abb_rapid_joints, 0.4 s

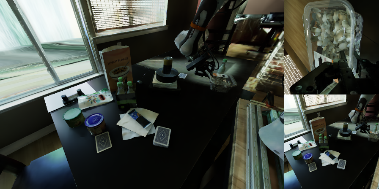R joints -17 37 -20 -116 -26 118 60, 299 -371 103, -69 -19 -70, 68 18 -71, 18. Camera 249 431 463, 51 -63 -59, -80 -60 -4
MoveAbsJ [-16.5,37.4,-19.6,-115.7,-25.8,118.1,59.8], vmax, fine, tool0;
g_MoveTo 17.7;

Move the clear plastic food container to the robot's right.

MoveAbsJ [-20.6,44.3,-19.5,-105.4,-21.6,113.6,57.4], vmax, fine, tool0;
g_MoveTo 0.0;
